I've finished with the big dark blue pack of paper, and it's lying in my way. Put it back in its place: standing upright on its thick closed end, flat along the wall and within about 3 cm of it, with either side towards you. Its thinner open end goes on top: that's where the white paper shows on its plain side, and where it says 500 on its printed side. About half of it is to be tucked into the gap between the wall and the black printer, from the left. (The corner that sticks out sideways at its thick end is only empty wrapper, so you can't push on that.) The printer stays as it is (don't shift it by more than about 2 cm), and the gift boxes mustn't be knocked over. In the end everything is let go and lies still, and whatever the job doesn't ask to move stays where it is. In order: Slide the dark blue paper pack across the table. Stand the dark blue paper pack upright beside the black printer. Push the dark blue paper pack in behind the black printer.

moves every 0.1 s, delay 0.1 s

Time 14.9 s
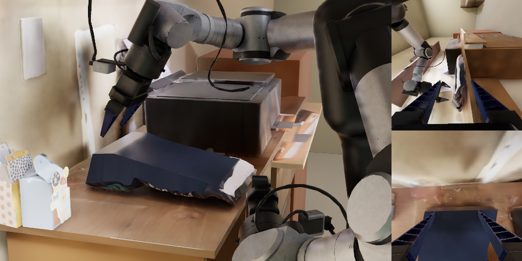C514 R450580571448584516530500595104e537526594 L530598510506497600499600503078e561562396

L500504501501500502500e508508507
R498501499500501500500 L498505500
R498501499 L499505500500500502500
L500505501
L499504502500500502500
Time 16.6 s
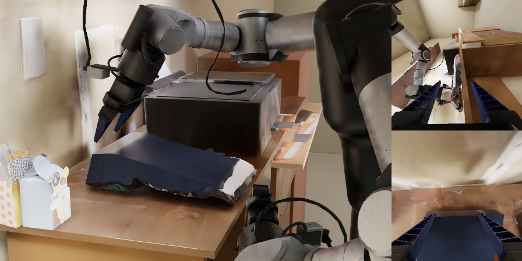C514 R446584571448584517530500595104e535527591 L529602511506497600493600503078e565567401

R494513502
R494514502
R494515503
R494514503
R495511503
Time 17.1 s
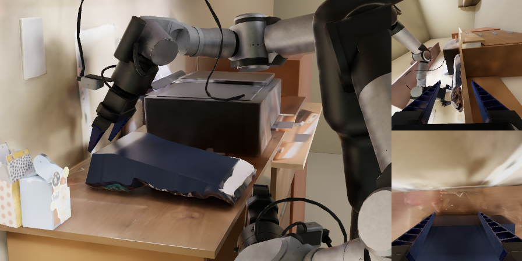C514 R442591571448584517530500595104e534530588 L529602511506497600493600504078e565567401

R502511501499501498500
R508513500498502495500
R508511499498502495500
R510506499498502496500
R514504497498502495500
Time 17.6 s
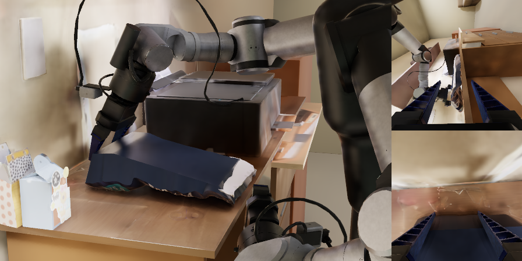C514 R443595571452586516532500595104e533531586 L529602511506497600493600504078e565567401

R517504496497502494500
R518504496497502494500
R513504497498501495500
R513504497498501495500
R516504496498502494500
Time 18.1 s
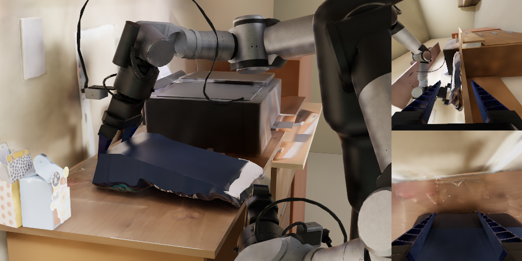C514 R450596570460591514535501594104e534530587 L529602511506497600493600504078e565567401

R518504496498502494500
R517504496498502494500
R513503497498501495500
R513503497498501495500
R515503497498502495500
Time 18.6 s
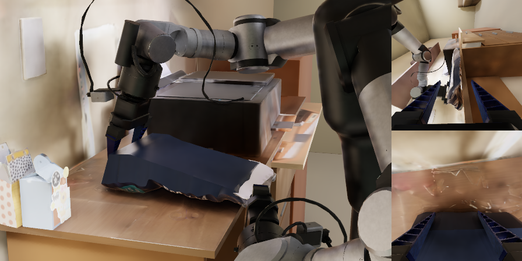C514 R456596568467594512537501593104e534530588 L529602511506497600493600504078e565567401

R517504497498502494500
R518504496498502494500
R513503498498502495500
R513503497498501495500
R515503497498502494500
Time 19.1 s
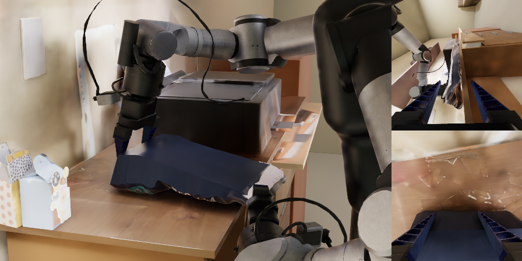C514 R463597567476597510540501592104e534530588 L529602511506497600493600504078e565567401

R518504496498502494500
R517504496497502494500
R518504496497502494500
R517503497498502494500
R512502498499501496500e501493504
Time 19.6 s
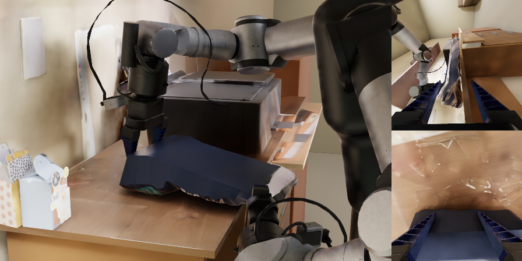C514 R470598565485599507543500590104e534529589 L529602511506497600493600504078e565567401

R501489502e498484503
R491475508500499500500
R493470514500495505500
R500472517500492508500
R506474517500488509500
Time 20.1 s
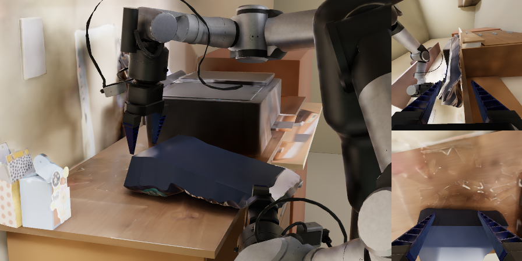C514 R469589569483598506539501592104e536524593 L529602511506497600493600504078e565567401

R508475517500486511500
R511476519500486512500e534487537
R513477518500486511500e536486534
R515477520501486511500
R517478519500486511500
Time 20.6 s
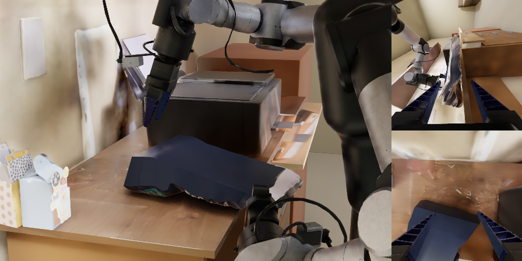C514 R474576579463593500515506599104e552518610 L529602511506497600493600504078e565567401

R521478520500486511500
R524479521501486511500
R519486516501490508500
R514493510500494505500
R511495507500495504500
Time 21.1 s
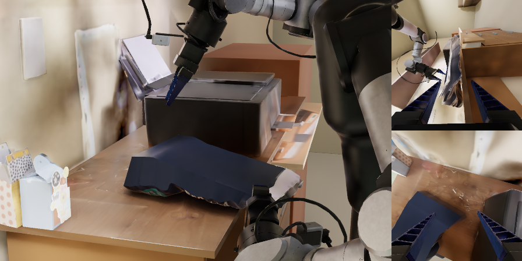C514 R483566588448585490491506599104e574512621 L529602511506497600493600504078e565567401

R511494509500496503500
R511494508500496503500
R510494508500496504500
R511494507500495504500
R512495508500495503500
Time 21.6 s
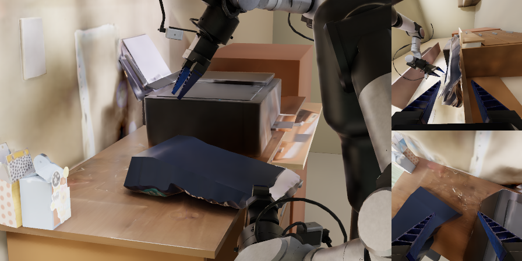C514 R487563592443581485482505598104e586506623 L529602511506497600493600504078e565567401

R512495508500496503500
R511495508500497503500
R511496507500496503500
R510496507500496502500
R509497507501498502500
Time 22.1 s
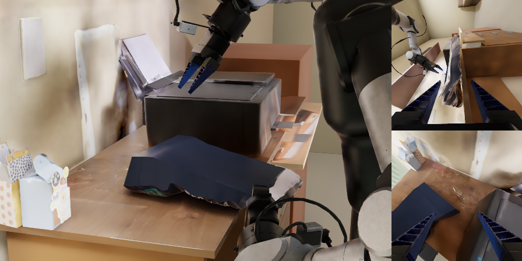C514 R493560595439577480474504596104e597497621 L529602511506497600493600504078e565567401

R507497506501498502500
R508499504500497501500
R507499505500498501500
R507498506500499502500
R506499504
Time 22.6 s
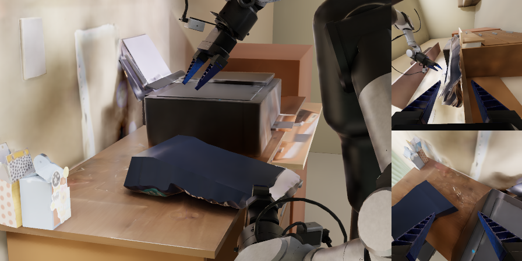C514 R496558598437574478469502595104e602490618 L529602511506497600493600504078e565567401

R506500504500499500500
R505499502500498501500
R504498503
R504498503500499501500
R504499502
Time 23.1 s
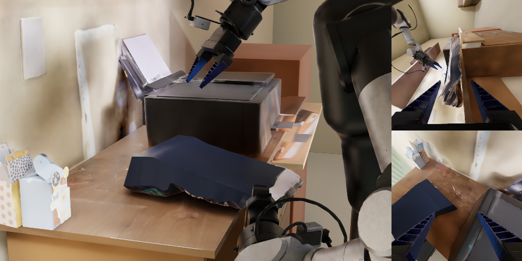C514 R498557600436573476466501594104e605485616 L529602511506497600493600504078e565567401

R504499503500499501500
R503498503
R503498503500499501500
R503497503500498501500
R504498504
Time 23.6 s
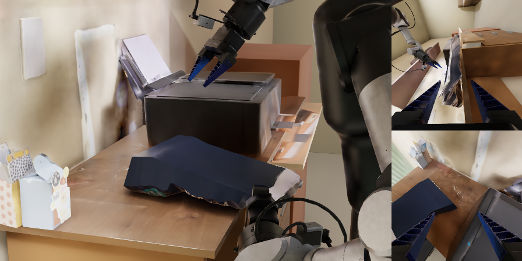C514 R500556601435572474463500593104e607484615 L529602511506497600493600504078e565567401

R504498503500499501500
R504499502
R502499502
hold
hold
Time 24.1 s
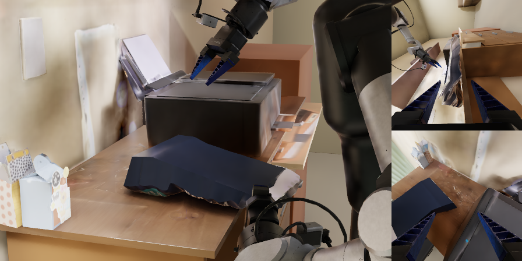C514 R501555602435571474462500593104e608483614 L529602511506497600493600504078e565567401

hold
hold
L501499507500501501482
L502499513500501501482
L501498510501501501460
L501499504500501500460
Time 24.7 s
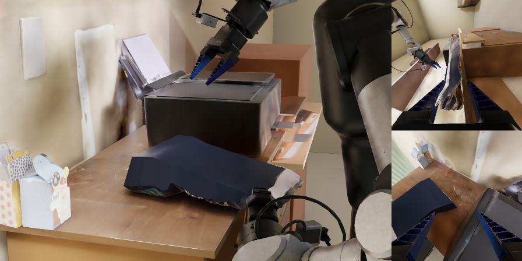C514 R501555602435571474463500593104e608483614 L530602513507497600492600504055e564568402

L500500501500500500460
L500501500500500500460
L500501500500500500461
L499501500499500500462
L500501500499500500462
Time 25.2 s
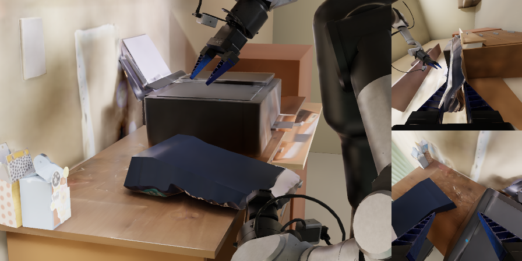C514 R501555602435571474463500593104e608483614 L530602514508496600492600504038e564568402

hold
hold
hold
hold
L498487501498500495490
L497472501495500490490
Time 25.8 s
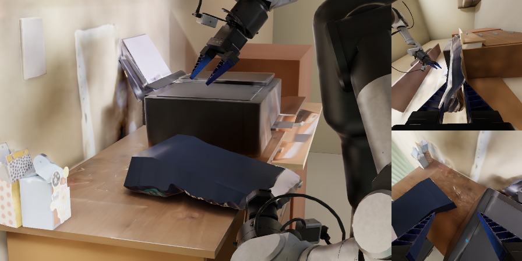C514 R501555602435571474463500593104e608483614 L529601514508499600495600502038e561565400

L494455504494500486490
L493444507494501484490
L488441510494501484490
L484441513494501484490
L479443516494501484490
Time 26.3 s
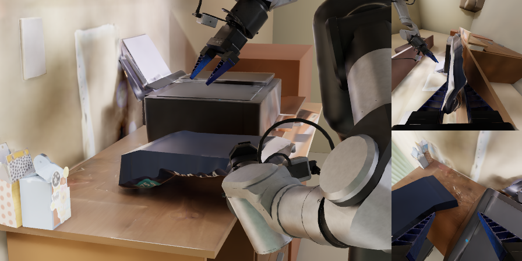C514 R501555602435571474463500593104e608483614 L523581516507511599522597488037e548549391

L475446518494502485490
L471450519493502485490
L468453520493502485490
L466456522493501486490
L464459523493499486490
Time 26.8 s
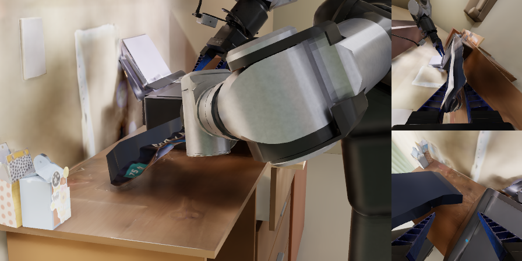C514 R501555602435571474463500593104e608483614 L508558525513521597552582475037e521524395

L468463526493495487490
L472466529494492487490
L476470529495490487490
L477473527495490487490
L477476524496489488490
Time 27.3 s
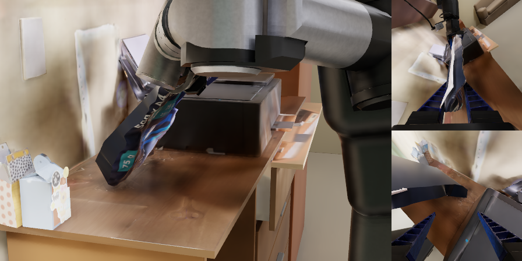C514 R501555602435571474463500593104e608483614 L491541539506531595578558476037e508503410

L475478522497488488490
L484486513498493494490
L482488511499493493490
L475487513499490488490
L468486512499488486490
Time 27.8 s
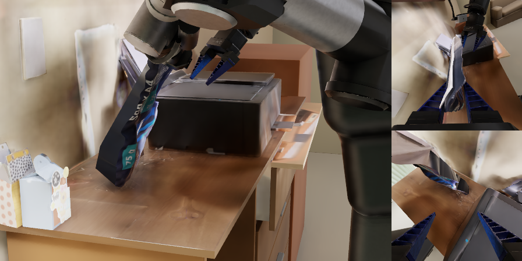C514 R501555602435571474463500593104e608483614 L481535546497534594590542488037e506492419

L466488509499489485490
L478492505500493492490
L477494502500495492490
L471495502501494488490
L472495501501495489490
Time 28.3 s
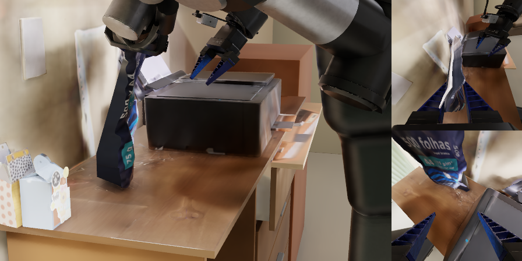C514 R501555602435571474463500593104e608483614 L467532549490537592598521502037e504488427

L472497500501498490490
L472498500501499490490
L473498500501499491490
L483498500501500494490e492514509
L486498500501500495490e493513507
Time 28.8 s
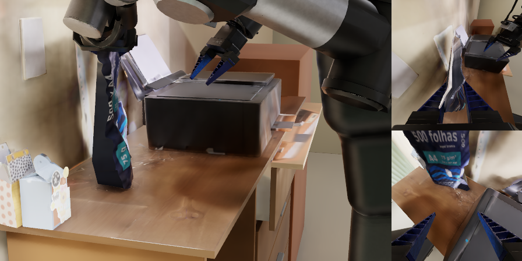C514 R501555602435571474463500593104e608483614 L454532548494539592600503505037e500492434

L488498501502500495490
L488498501502500496490
L491498501501500497490
L494497501
L496497501501500498490
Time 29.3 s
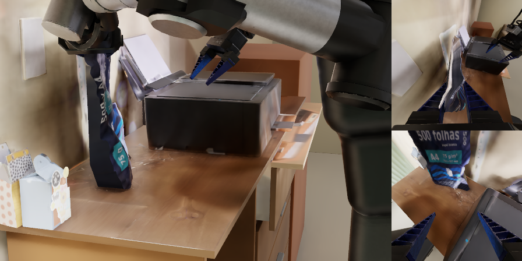C514 R501555602435571474463500593104e608483614 L448533548496539592600496505037e498497438

L495498501
L495498501501500498490
L495498501501500498490
L495499501501500497490
L497499501
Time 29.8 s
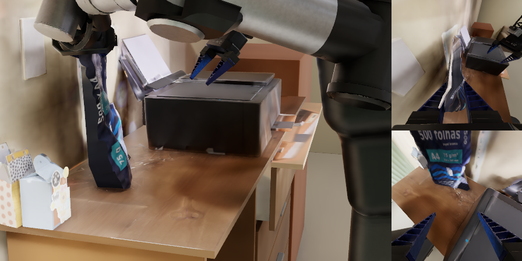C514 R501555602435571474463500593104e608483614 L445534548497538592600493506037e497498441

hold
L502498501
L502498501
L502499501
L502499501
L502499501
L501499501
hold
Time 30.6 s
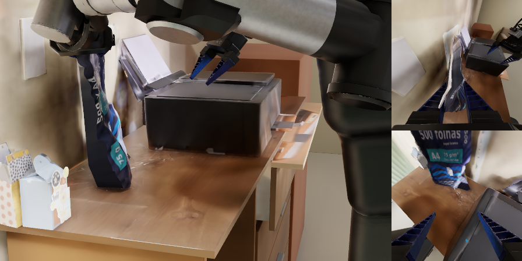C514 R501555602435571474463500593104e608483614 L445534548498538593600492506037e497499442

R497503495499502501500 L501499501500500500540
R495505490499504502500 L501499500500500500540
R495507486499504502500 L500500500500501501540
R495507486499504502500 L499501499500500501540
R494507486498504501500 L499502499500500500526
R495507486498504501500 L500502499500500500514
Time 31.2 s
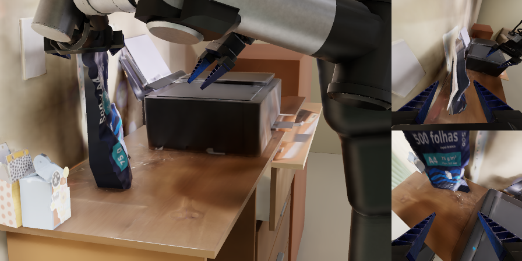C514 R498558597431569478471501596104e607482614 L445533548498537593600492505100e497499442

R494506486499504502500
R497505489
R497505489499501501500
R495506489498504502500
R495507485498504502500
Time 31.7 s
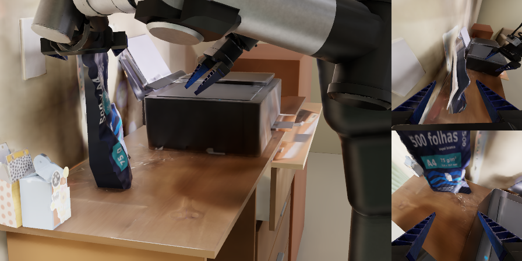C514 R496560593427566482477502597104e604482614 L445533548498537593600492506102e497499441

R496507484499503501500
R495507484498503501500
R495507485498504502500
R494506486498504502500
R496503489
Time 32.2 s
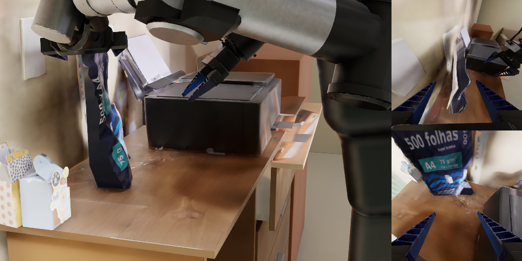C514 R493564586424564487486504599104e601491619 L445533548498537593600492506102e497499441

R496502489499502502500
R495504488499504502500 L500499499
R494505484498504502500
R493504485498504502500
R494505485498504502500 L501499500
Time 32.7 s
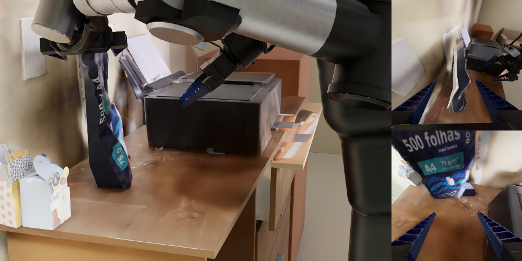C514 R490566581421561491493505600104e597507623 L445533548498537593600492506102e497499441

R494505485498504502500 L501499499
R495506485498504502500
R497504489
R497504489499502501500 L500498497
R494504489499504502500 L500496493
